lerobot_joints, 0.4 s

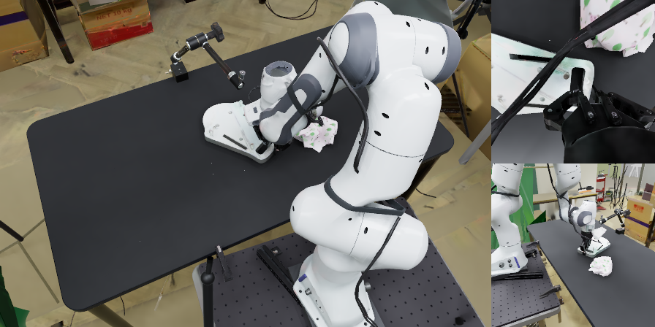R joints -39 27 30 -142 -38 159 -105, 444 -23 24, -3 1 -100, -78 -62 2, 22. Camera -218 303 1100, 50 -18 -85, -33 -94 0
{"j1.pos": -39.2, "j2.pos": 26.8, "j3.pos": 29.6, "j4.pos": -141.7, "j5.pos": -37.9, "j6.pos": 158.7, "j7.pos": -104.7, "grip.pos": 26}

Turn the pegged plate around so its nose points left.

{"j1.pos": -44.7, "j2.pos": 34.9, "j3.pos": 34.2, "j4.pos": -127.7, "j5.pos": -41.8, "j6.pos": 150.7, "j7.pos": -137.5, "grip.pos": 0}
